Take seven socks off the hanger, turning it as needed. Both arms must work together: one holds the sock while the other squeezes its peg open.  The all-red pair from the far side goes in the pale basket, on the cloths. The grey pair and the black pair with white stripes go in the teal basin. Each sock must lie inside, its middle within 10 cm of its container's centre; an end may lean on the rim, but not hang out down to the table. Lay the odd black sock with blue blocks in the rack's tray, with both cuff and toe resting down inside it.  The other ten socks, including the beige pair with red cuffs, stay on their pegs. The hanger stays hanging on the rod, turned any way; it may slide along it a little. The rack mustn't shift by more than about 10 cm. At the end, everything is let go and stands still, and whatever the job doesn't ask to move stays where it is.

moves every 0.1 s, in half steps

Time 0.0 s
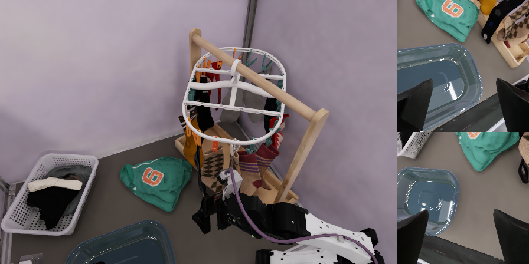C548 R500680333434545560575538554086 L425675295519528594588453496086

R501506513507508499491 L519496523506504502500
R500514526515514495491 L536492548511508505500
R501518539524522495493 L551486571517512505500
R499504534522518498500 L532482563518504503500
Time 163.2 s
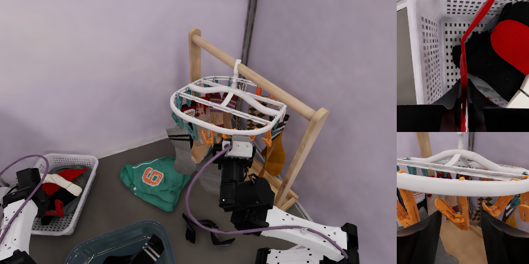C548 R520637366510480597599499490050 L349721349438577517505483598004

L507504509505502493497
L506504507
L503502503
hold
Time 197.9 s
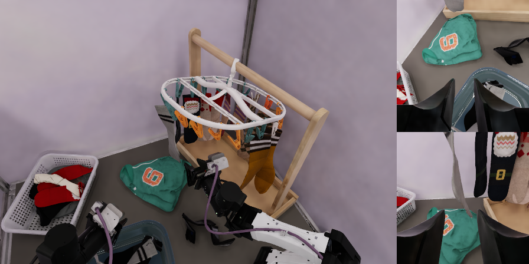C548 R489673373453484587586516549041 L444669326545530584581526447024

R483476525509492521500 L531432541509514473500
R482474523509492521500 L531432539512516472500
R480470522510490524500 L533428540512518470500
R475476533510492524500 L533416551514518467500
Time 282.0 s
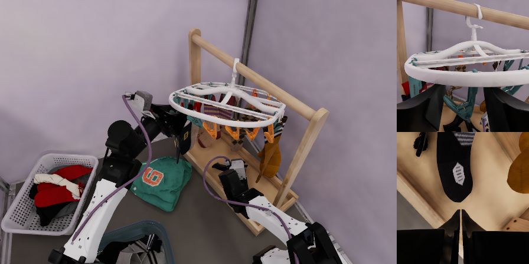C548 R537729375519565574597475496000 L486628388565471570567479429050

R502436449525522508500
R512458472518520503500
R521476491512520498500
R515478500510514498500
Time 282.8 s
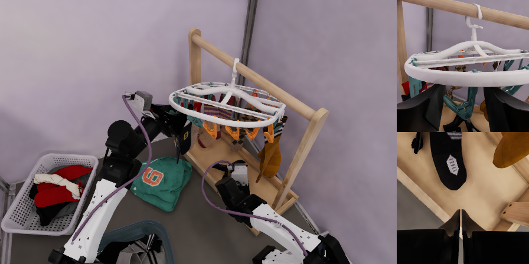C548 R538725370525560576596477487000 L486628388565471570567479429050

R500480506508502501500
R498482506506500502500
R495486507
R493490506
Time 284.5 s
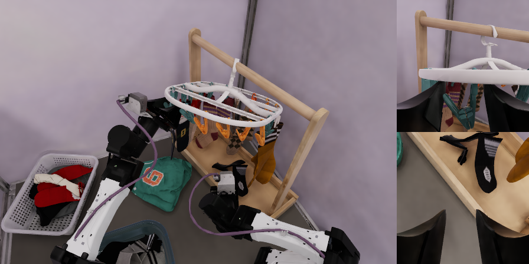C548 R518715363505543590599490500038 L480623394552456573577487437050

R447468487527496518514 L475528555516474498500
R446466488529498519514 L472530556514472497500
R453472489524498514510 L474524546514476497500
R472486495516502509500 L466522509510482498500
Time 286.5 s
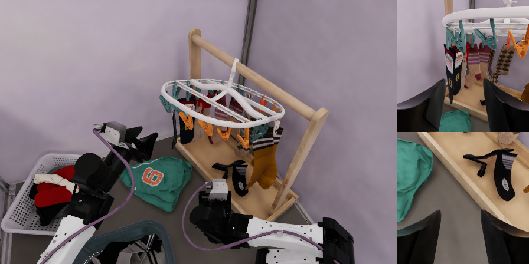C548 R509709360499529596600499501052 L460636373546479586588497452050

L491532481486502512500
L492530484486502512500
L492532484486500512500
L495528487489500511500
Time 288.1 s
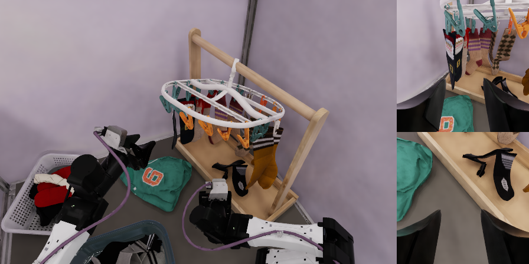C548 R509710360499530596600498501052 L459640370548488587587500451050

hold
hold
hold
hold
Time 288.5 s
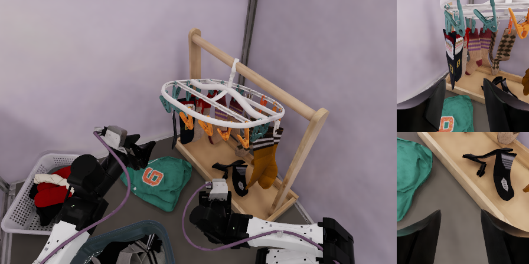C548 R509710360499530596600498501052 L459640370548488587587500451050

hold
hold
hold
hold
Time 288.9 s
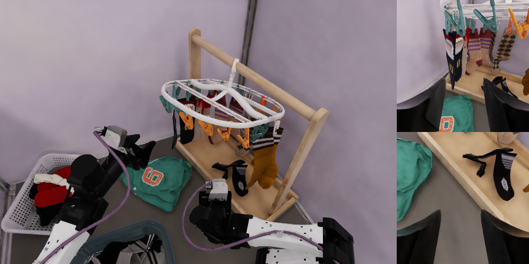C548 R509710360499530596600498501052 L459640370548488587587500451050

done
